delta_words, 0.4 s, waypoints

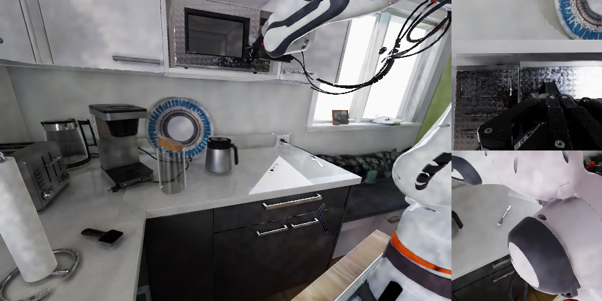R 115 -133 963, -33 45 83, -93 -2 -36, 0. Camera 437, 1 32 95, 100 -4 0

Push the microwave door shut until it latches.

R left 8 up 4 away 26 tipaway 0 open 1
